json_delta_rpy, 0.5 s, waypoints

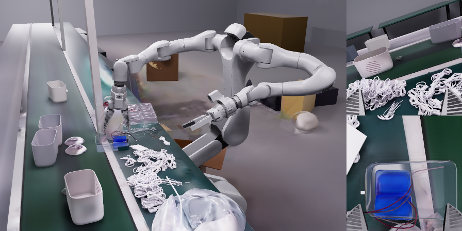R 633 -83 94, 11 -2 -99, 98 -17 11, 119. L 367 265 200, 93 1 -36, -10 -95 -30, 119. Camera 959 1686 819, -32 -88 -34, -94 34 0

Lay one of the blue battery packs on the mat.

{"right": {"position": {"x": 9.6, "y": -4.4, "z": -6.2}, "rotation": {"roll": -3.3, "pitch": -0.8, "yaw": -1.3}}}
